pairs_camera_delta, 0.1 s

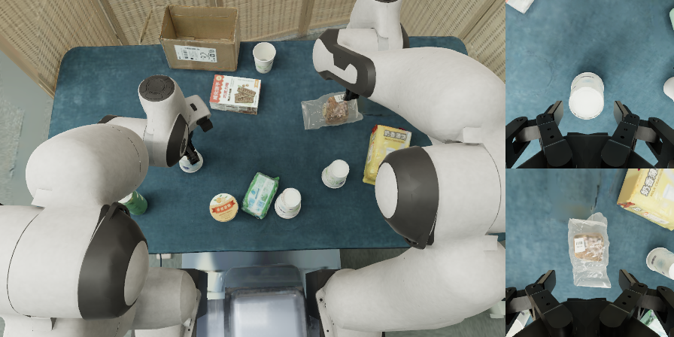R 251 -234 1006, 0 32 95, 14 94 -32, 85. L -187 -55 1021, 0 31 95, 55 79 -26, 67. Camera 1063, 0 -31 -95

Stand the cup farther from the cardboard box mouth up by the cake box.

R: position x=+0 y=+0 z=+0 grip=-1 | L: position x=-1 y=+0 z=+6 rotation rx=+0.1 ry=+0.0 rz=+0.0 grip=+1
